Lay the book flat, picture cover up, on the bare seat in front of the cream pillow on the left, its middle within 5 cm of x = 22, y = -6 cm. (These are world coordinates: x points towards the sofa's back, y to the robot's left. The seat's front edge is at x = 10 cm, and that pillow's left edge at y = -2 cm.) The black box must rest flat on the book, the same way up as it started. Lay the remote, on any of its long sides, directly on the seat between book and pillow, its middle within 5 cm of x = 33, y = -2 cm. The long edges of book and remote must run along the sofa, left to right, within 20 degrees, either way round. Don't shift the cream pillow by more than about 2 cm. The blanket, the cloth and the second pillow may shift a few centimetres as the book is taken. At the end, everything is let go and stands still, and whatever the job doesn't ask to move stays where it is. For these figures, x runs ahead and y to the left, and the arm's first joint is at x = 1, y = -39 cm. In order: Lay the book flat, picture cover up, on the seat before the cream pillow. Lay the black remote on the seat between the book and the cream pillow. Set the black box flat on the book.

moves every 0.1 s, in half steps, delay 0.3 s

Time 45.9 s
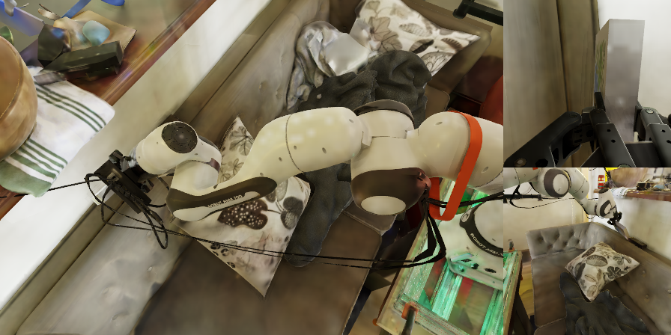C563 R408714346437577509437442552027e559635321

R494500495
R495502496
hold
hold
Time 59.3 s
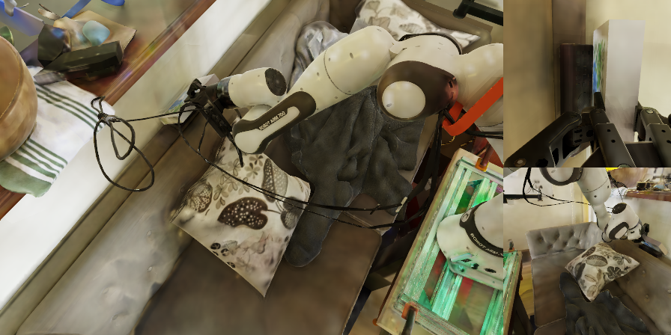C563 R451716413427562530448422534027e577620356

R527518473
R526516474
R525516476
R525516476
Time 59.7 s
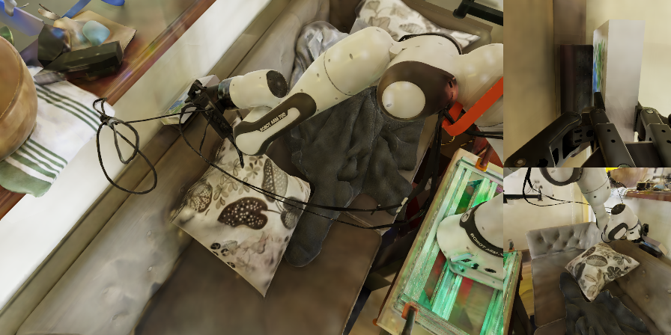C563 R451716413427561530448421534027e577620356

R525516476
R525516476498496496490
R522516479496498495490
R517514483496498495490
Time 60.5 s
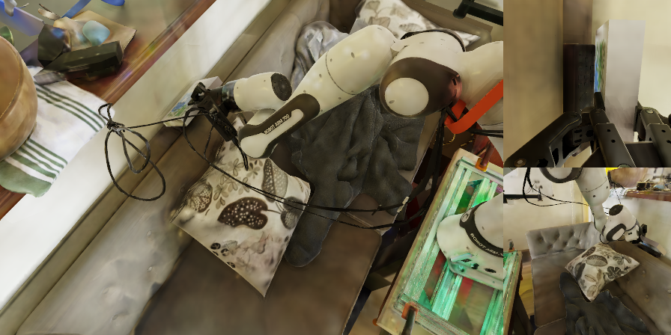C563 R454717411427561530447421533027e578618356

R502510494
R502508494
R502508494
R500508497
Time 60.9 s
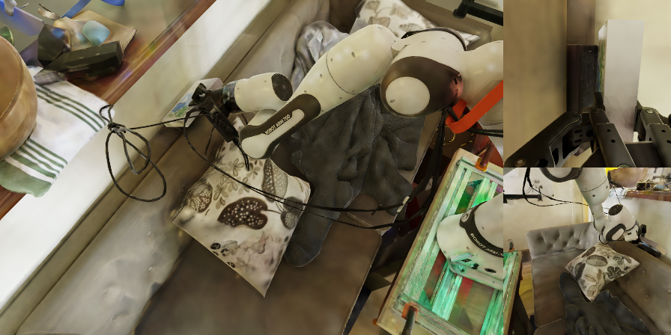C563 R454717410427562530447422533027e578618356

R497506498
R493504500
R489502502495500496490
R485500504495500494490
R480498508493500493490
R476496510491500489490
R472494512488500482490
R469494515486502478490
R467494515484502474490
R466496517484502474490
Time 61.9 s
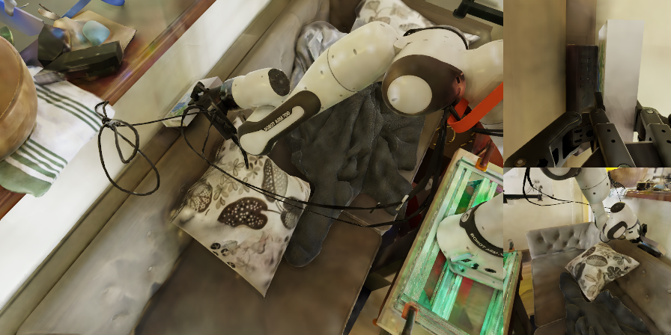C563 R453717411430566527443425535027e578616355

R464496516483502473490
R464500516483502473490
R464504516484502474490
R469508512488502482490
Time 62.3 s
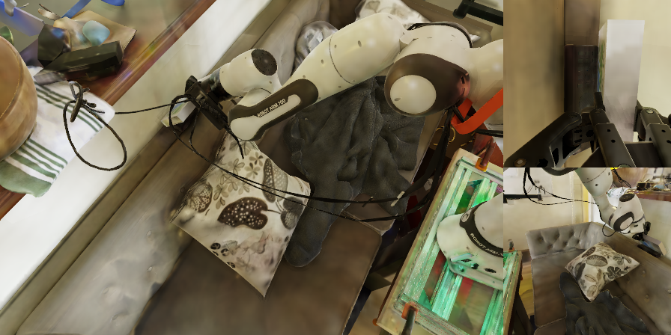C563 R451715413439577521434437541027e578614354

R468514514490502483490
R468518514488502482490
R469518512491502486490
R473524510493502490490
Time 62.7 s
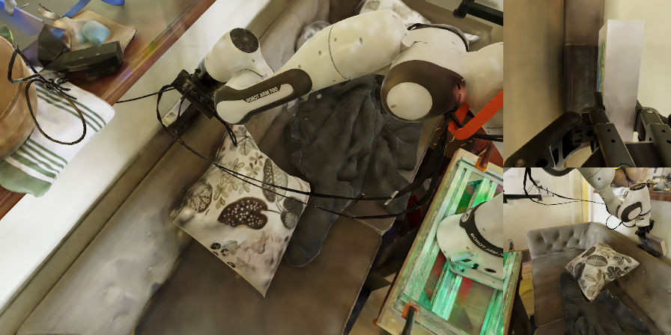C563 R449713414448584516428447544027e576616352

R475530507495502494490
R476530505495502496490
R479530502
R481524499
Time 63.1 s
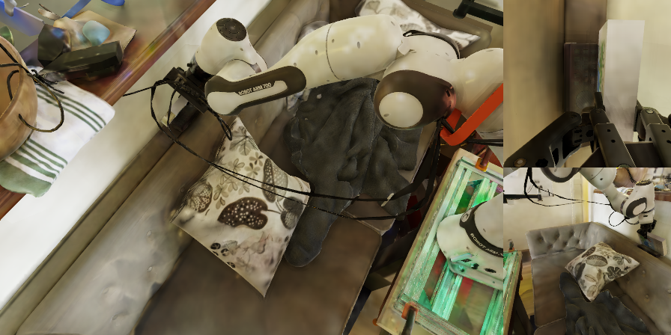C563 R447714415454588513425453546027e574620352

R482520497
R484516496
R484514496
R485514494
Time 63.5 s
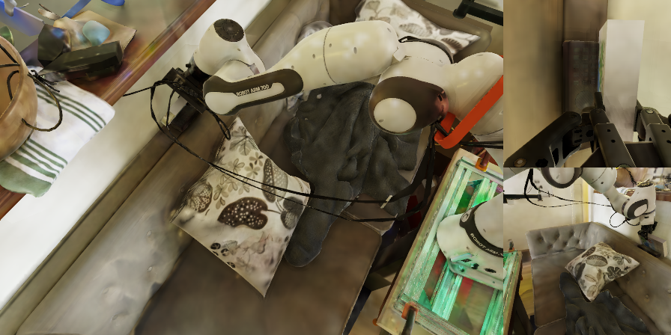C563 R447716416454588513425454547027e574623352

R485514494
R486514495
R486514495
R486514495
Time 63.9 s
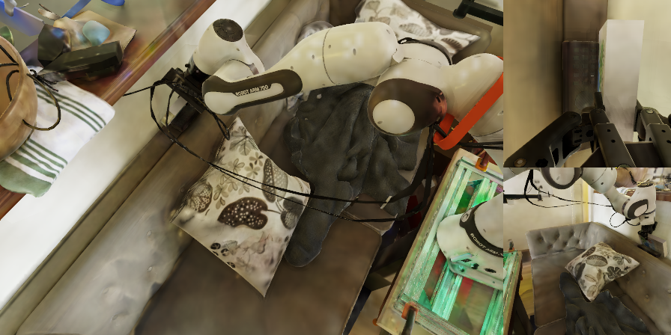C563 R446716416455588513425454547027e573624352

R487514493
R487514493
R487514493
R490512493
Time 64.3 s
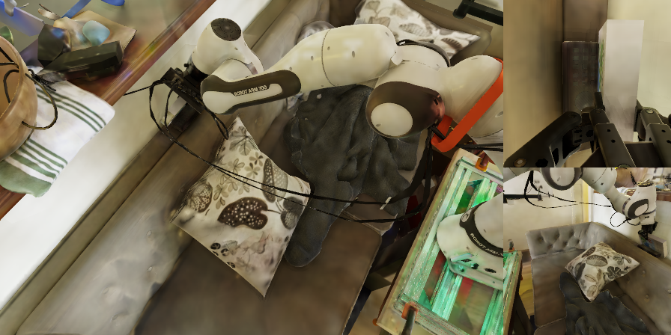C563 R446716416455589513424455547027e573624351

R494510491497500498490
R499508487
R507504483494500495490
R512502479493500493490
R520500475493500493490
R525498472491500491490
R531494468491500489490
R537490465491500489490
R542488462489500487490
R546486460489500487490
R549488456491500489490
R552490456491500489490
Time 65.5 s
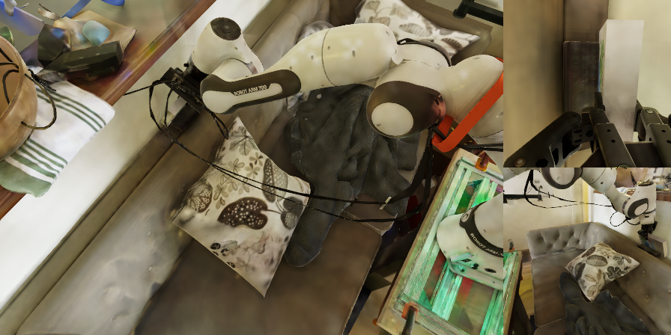C563 R447715416456589513424455547027e573623351

R553492457490500490490
R553492457490500490490
R553494457490500490490
R555494458490500490490
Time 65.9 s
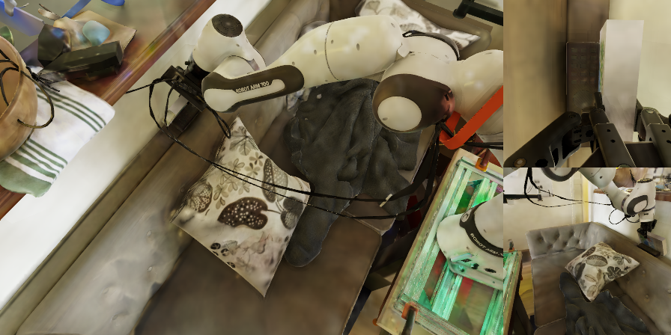C563 R449712414457589513424456548027e574618350

R556494457490500490490
R559492456490500490490
R561492453488500489490
R564496452488500489490
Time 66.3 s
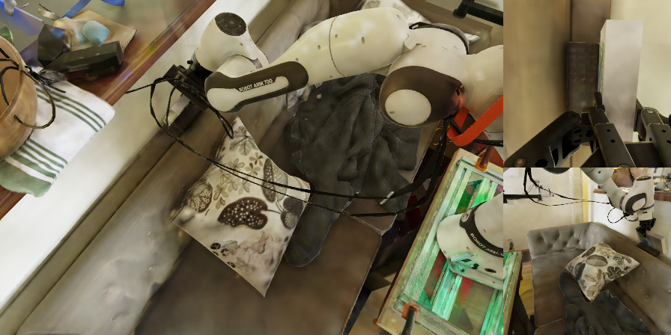C563 R451710413456589513424456547028e576613350

R564500452488500489490
R560504454488500489490
R560508454488500489490
R560510454488500489490
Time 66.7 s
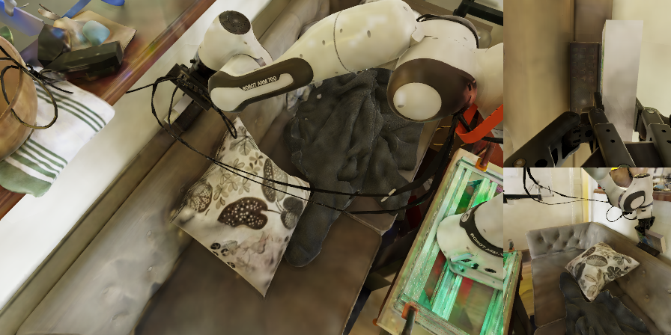C563 R453707412456589513424455547029e577608350

R558514453488500489490
R557516455488500489490
R557518455488500489490
R553520457488500489490
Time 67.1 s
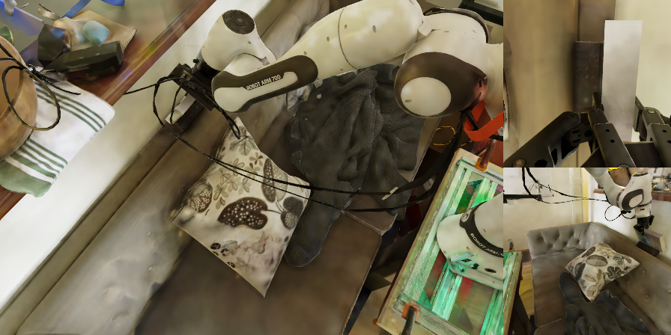C563 R455706410456589514424455547029e578605349

R551524460488500489490
R547526462488500489490
R544528463488500489490
R543528464488500489490
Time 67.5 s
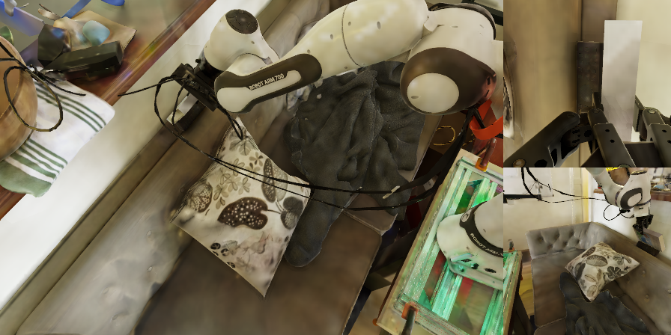C563 R457704409456589514424455547029e579602348

R542530466488500489490
R542530466488500489490
R540530465488500489490
R540528465487500491490
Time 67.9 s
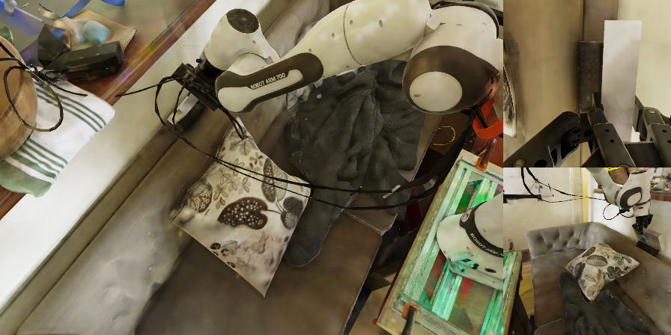C563 R457704409456589514424456547030e580601348

R539526466487500491490
R539524466488500489490
R539522466488500489490
R540520465488500489490
R542520466488500489490
R543520464488500489490
R544520463489500492490
R546520464489500492490
R546522464489500492490
R543522464489500492490
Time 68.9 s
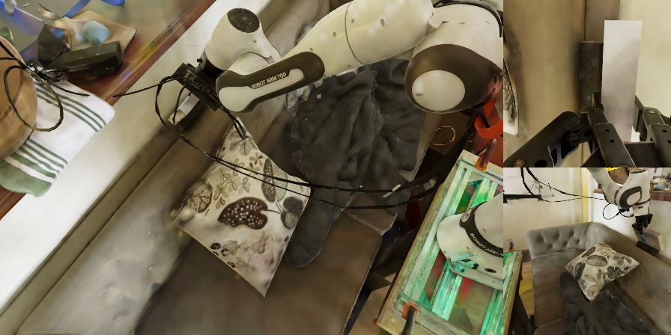C563 R458704408457589513424456547030e580600348

R514490483497500500473
R500500500500500500473
R500500500500500500473
R497498500
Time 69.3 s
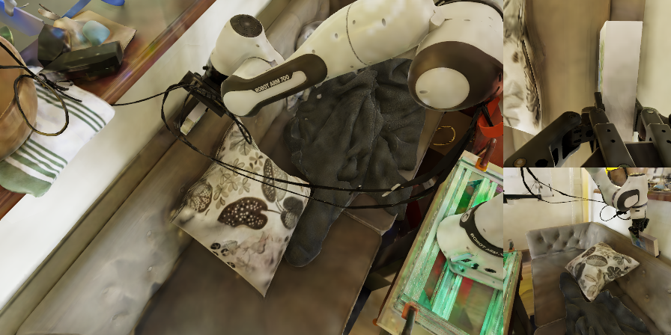C563 R463709405461592510422462549027e581599348

R497496500
R497496500
R497492500
R498486499
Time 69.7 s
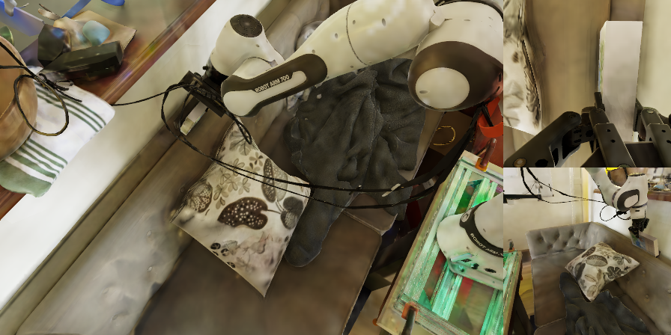C563 R463709405461592510422462549027e581598348

R507466490498500499490
R517446480497500498490
R539422449491500491490
R560402417488500486490
R575406379486500482490
R574408356487500483490
R571422339487502483490
R572438332487502483490
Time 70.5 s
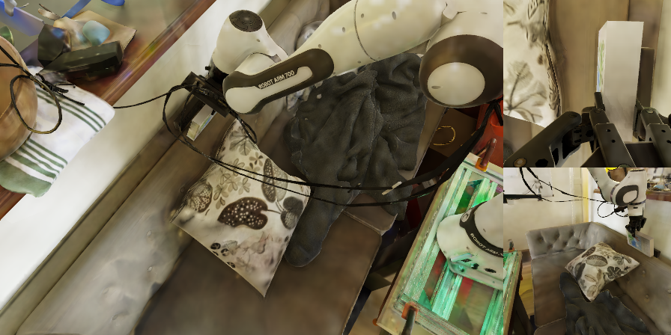C563 R472706396471596503418473551027e584592344

R570448331489502485490
R569454335489500485490
R567456339489500485490
R563456341489502485490
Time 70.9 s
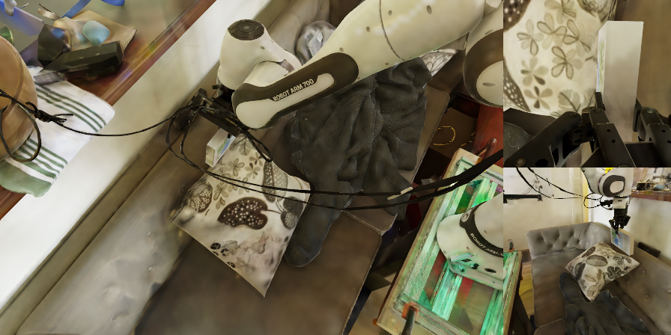C563 R485705371486599494416491553027e589580335

R559458343488502486490
R558462344488502486490
R556482351488502486490
R555500359488502486490
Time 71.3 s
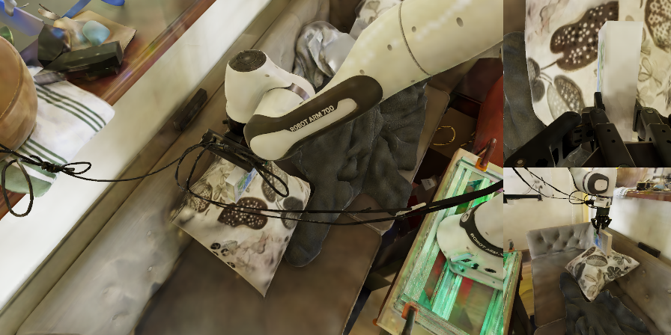C563 R499707345501599485416508553027e592574327

R554528371488502486490
R551548379488500486490
R546564385488500486490
R539576385487502488490
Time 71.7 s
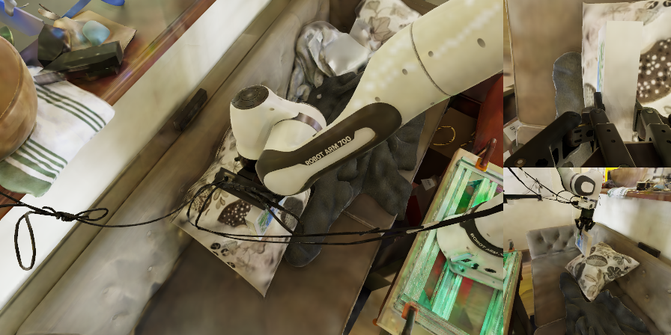C563 R513712321514596477418524552027e593572322

R533584383487502488490
R528590382485504489490
R524594382485504489490
R522596380485504489490
